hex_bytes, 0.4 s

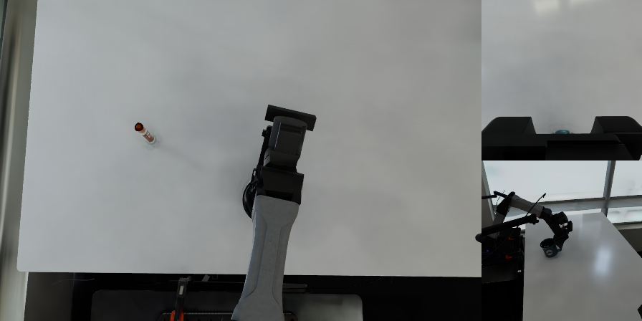R 81 837 144, 11 87 48, 97 1 -23, 22. Camera 915, 1 98 17, 100 -1 0

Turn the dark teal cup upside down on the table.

7F38C36447B1D75845FFF
